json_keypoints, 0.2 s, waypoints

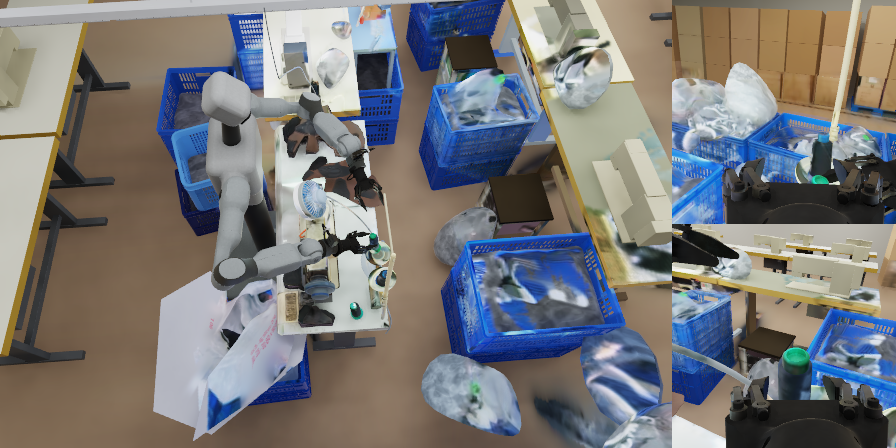R 542 -338 302, 85 31 -42, 38 -92 9, 63. L 557 -241 417, 33 -91 -26, -93 -36 8, 79. Camera 350 -1190 2148, 2 45 -89, 100 -7 -1
{"right": {"points": [439.4, -374.9, 351.8, 526.2, -299.6, 298.0, 557.5, -375.8, 305.4]}, "left": {"points": [517.5, -131.6, 448.1, 510.8, -258.4, 421.1, 603.0, -222.9, 413.3]}}

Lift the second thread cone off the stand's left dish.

{"right": {"points": [445.6, -371.5, 348.6, 539.9, -314.2, 296.6, 556.2, -353.9, 300.5]}, "left": {"points": [517.3, -131.6, 448.1, 510.2, -258.6, 421.1, 603.4, -222.7, 413.2]}}
